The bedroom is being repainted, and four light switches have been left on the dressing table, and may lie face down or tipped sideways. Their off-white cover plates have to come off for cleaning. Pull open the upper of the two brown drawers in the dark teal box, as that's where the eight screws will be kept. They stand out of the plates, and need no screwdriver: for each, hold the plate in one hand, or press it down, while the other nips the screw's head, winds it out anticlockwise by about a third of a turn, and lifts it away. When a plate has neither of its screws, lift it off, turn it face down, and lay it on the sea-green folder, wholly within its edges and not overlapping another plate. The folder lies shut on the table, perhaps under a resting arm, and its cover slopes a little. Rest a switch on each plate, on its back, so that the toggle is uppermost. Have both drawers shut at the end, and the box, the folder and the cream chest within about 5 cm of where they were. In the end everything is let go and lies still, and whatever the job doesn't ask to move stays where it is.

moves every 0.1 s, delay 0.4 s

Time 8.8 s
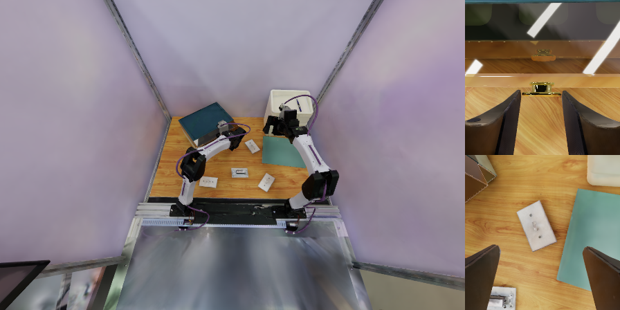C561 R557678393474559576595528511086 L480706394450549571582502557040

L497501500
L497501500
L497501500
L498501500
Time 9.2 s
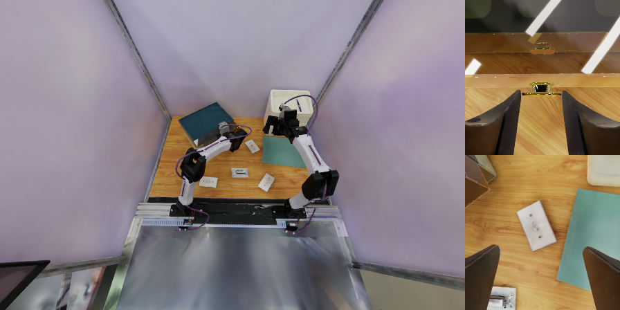C561 R557678393474559576595528511086 L481706393450550571582502557040

hold
hold
hold
hold
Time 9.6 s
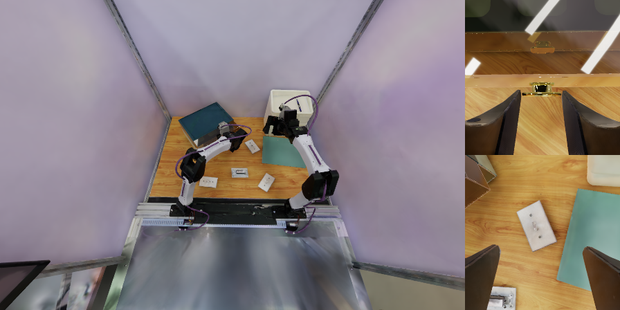C561 R557678393474559576595528511086 L481706393451551571583501556040

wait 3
L499500500499500500522
L499500500499500500522
L498499500500500501519
L496494504503499502500
L499492500504498502500
L503490496504498502500
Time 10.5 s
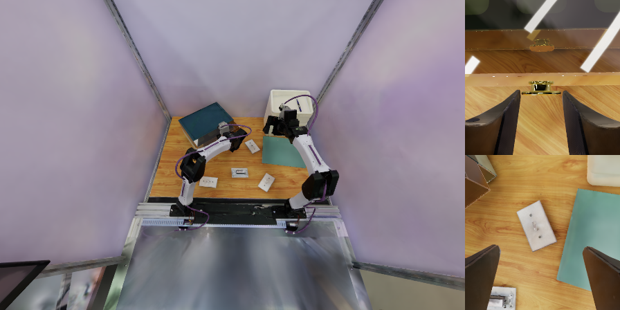C561 R557678393474559576595528511086 L482707392453554569583502555059

L507489491504498502500
L510487488505499502500
L515488487503506503526
L516489488501513504526
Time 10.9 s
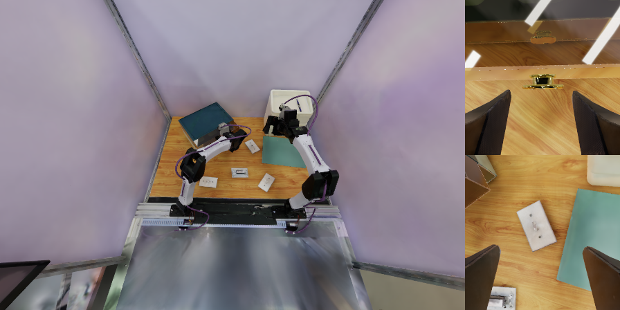C561 R557678393474559576595528511086 L481708391452555568583503556060

L514491488499519505519
L515491489497523505500
L522490490496526503500
L527491491495528502500
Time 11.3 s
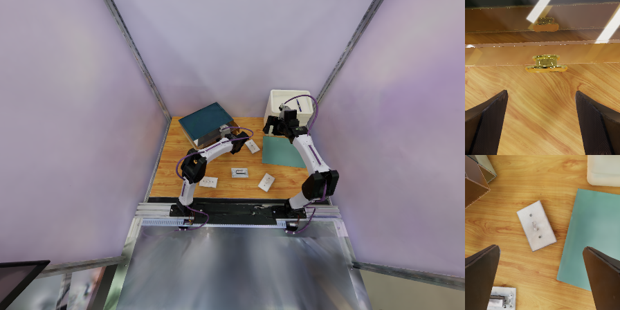C561 R557678393474559576595528511086 L484709386454556568585505553085

L528495490494529502500
L527497489493530503500
L527497489494530502500
L528497488494531502500
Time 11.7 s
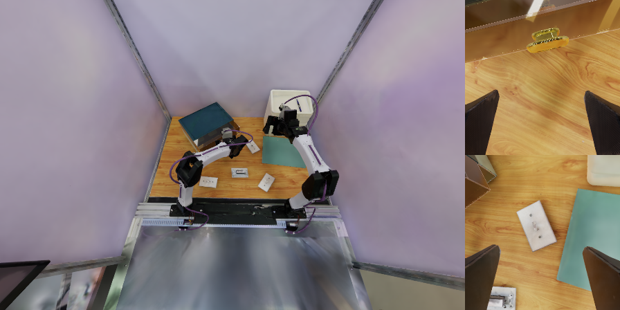C561 R557678393474559576595528511086 L485710381463559572592512537085

L529496487494531502500
L529495487494531502500
L529496487494531502500
L528497486494531501500
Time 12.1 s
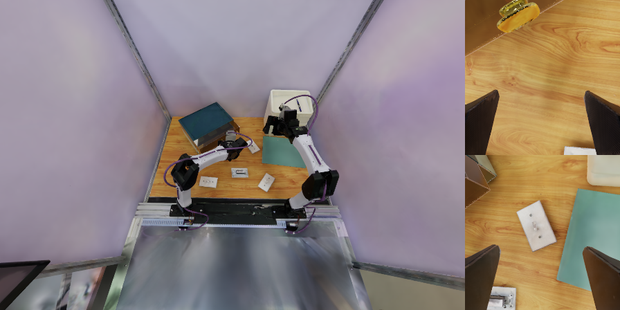C561 R557678393474559576595528511086 L489712375481567572598519508085

L528497486493531501500
L528497485493531501500
L529496485494531501500
L528496484494531501500
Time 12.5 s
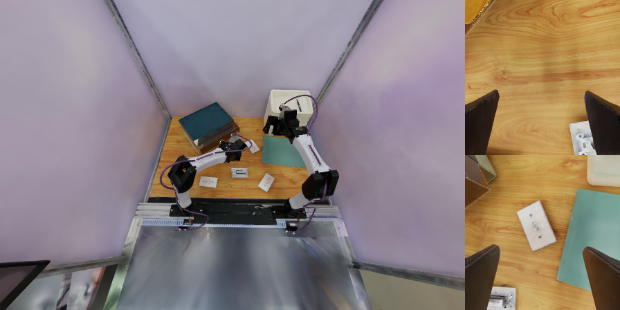C561 R557678393474559576595528511086 L494714370496574567596522481085

L527496482493531501500
L526497482493532502500
L526496482493532502500
L527496482493532501500
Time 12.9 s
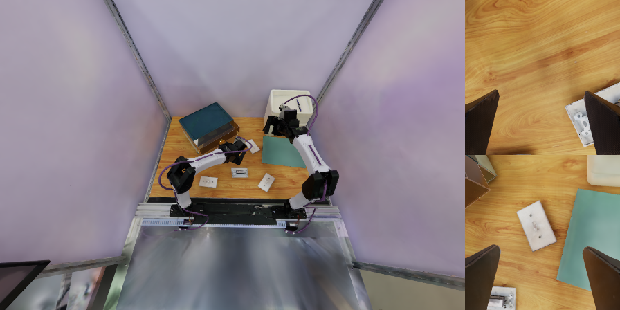C561 R557678393474559576595528511086 L498716366509580559588521458085

L529495483493532501500
L530497484493532501500
L529500483492532502500
L528505482491532503500
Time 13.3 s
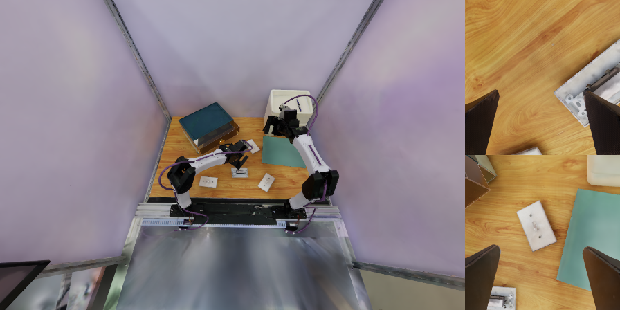C561 R557678393474559576595528511086 L502718359520587545572518433085

L526508481490532503500
L525507481490532503500
L521504485493525501500
L520504486494523500500
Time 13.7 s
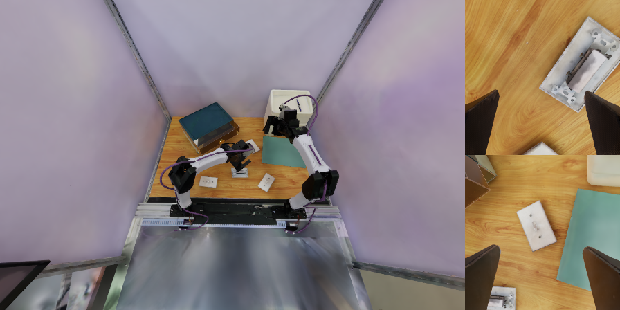C561 R557678393474559576595528511086 L506718355528590533555514418085

L519504487495522500500
L520504489495521500500
L519503491496517499500
L516505493497514499500
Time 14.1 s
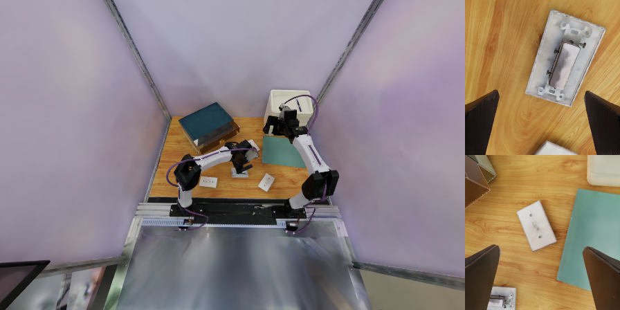C561 R557678393474559576595528511086 L510720350529594516532506406085

L514505494497512498500
L515507496498512498500
L515508496498512498500
L515507497498511498500
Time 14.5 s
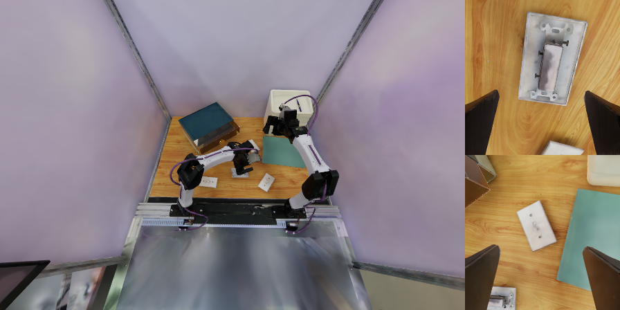C561 R557678393474559576595528511086 L511722348529595508520502402085

L515504498499509497500
L515501499499507497500
L514499499500506497500
L514499499500505497500
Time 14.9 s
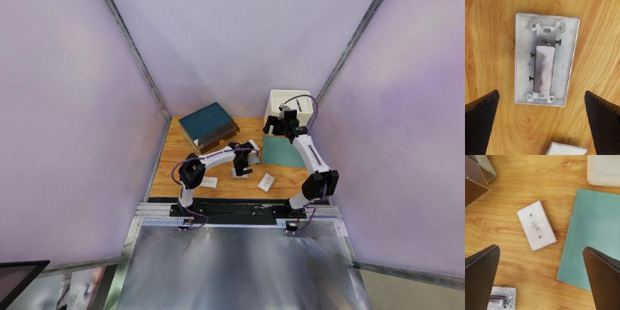C561 R557678393474559576595528511086 L511724346528596503513500401085

L514499500500505497500
L513500500500504497500
L509500500500503498500
L504500500
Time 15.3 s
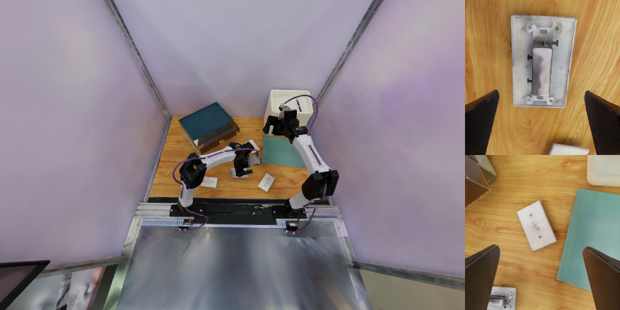C561 R557678393474559576595528511086 L512724346528596502511499401085

L502499501
L502499501
L501499502
L501499502
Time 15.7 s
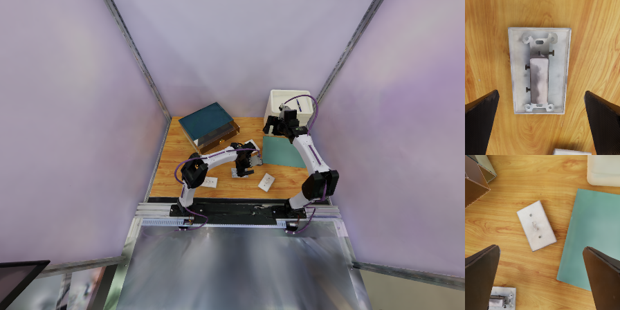C561 R557678393474559576595528511086 L515725346530595500507498400085

L501499502
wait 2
L500504501501499499500
L498509501501500498500
L497514501
L493519500500500498500
L493514499
L495509499
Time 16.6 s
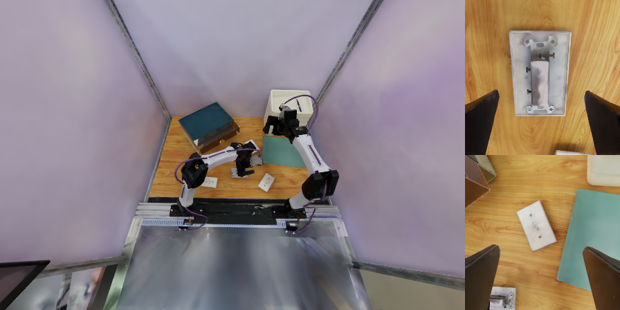C561 R557678393474559576595528511086 L516724347532595502507499400085

L496503500
L495501500
L492508499
L490513498
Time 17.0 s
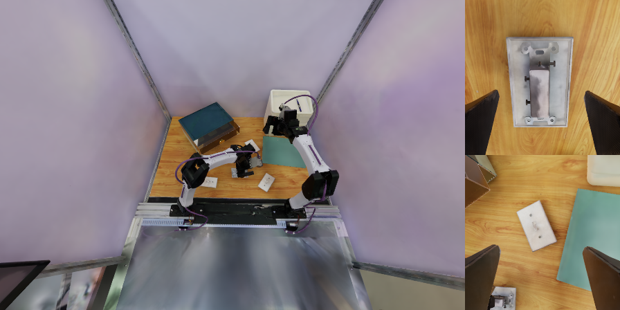C561 R557678393474559576595528511086 L516729346533594501506499400085

L491512498
L493509500
L495508501
L494510501
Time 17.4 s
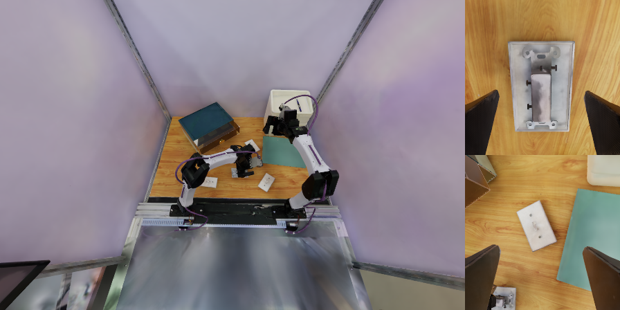C561 R557678393474559576595528511086 L516730346534594502506500400085

L494510500
L494511500
L494512500
L494510500
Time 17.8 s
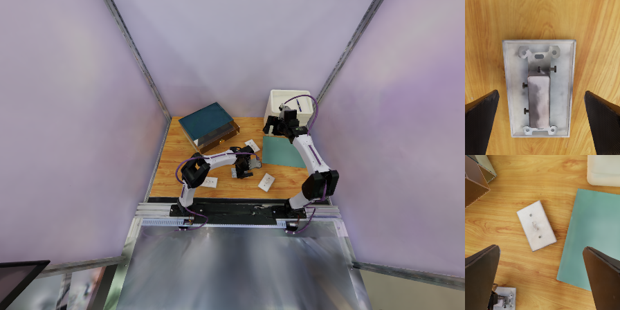C561 R557678393474559576595528511086 L515733346534594502506500400085

L494508500
L494507499
L494507499
L493507498
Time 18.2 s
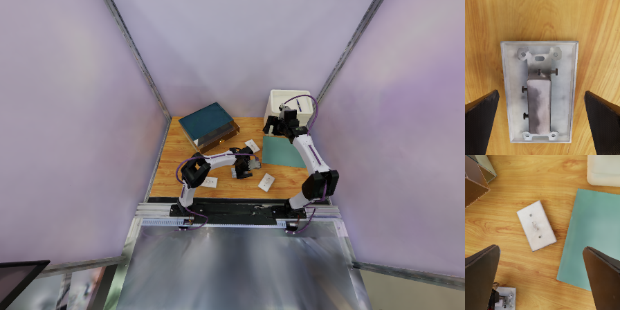C561 R557678393474559576595528511086 L515735346535594502506500400085

L493506498
L494506498
L496504499
L498502499
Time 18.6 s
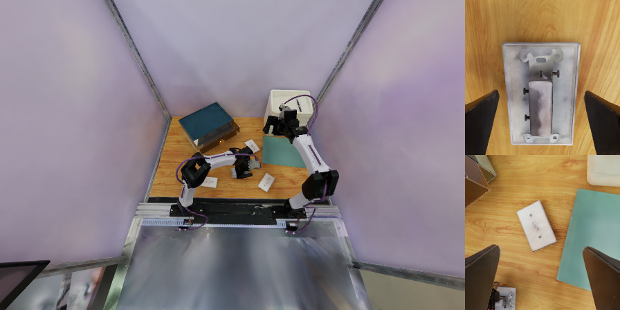C561 R557678393474559576595528511086 L515735346535594503506501400085

hold
hold
hold
hold
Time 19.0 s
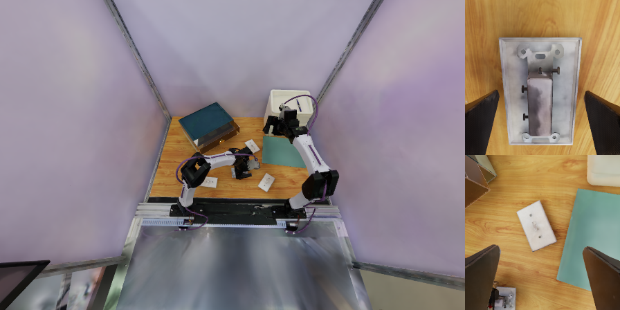C561 R557678393474559576595528511086 L513736346534594502506500400085

hold
L500500500500500500471
L500500500500500500471
L500500500500500500479
L500500500500500500488
L500500500500500500488
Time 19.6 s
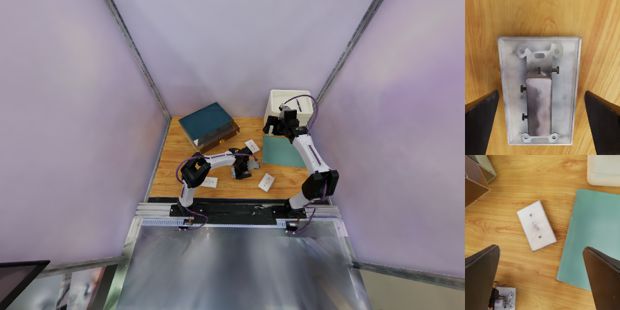C561 R557678393474559576595528511086 L513736346534594502506499400078

L500500500500500501488
L500496500
L500491500
L500482500
L500472500
L501467501
L502464502
L502470502
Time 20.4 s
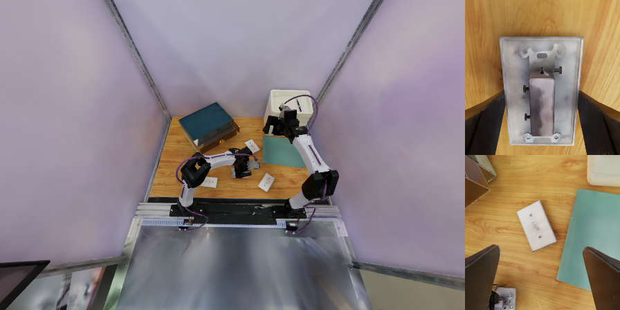C561 R557678393474559576595528511086 L513736346533594501506499400069

L502475502502500498490
L503477502503500497490
L504477504503500496490
L505477504504500496490
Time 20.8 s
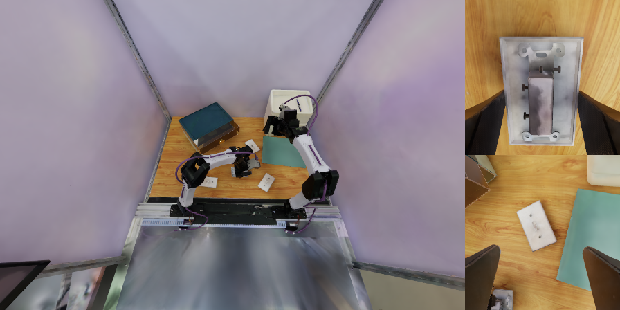C561 R557678393474559576595528511086 L513732345531595499506497400069

L506477505504500496490
L506478505504500496490
L505482504503500496490
L502491502
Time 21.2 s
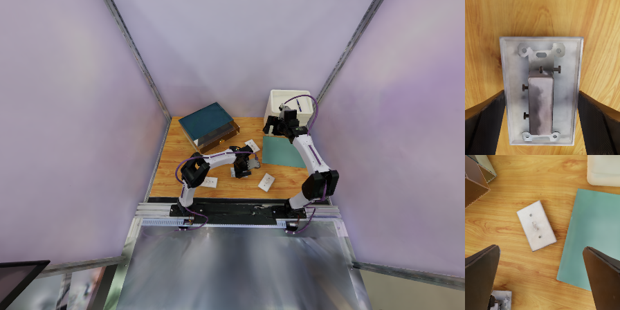C561 R557678393474559576595528511086 L512732345530595498506496400069

hold
L499505499
L499505499
L499505499
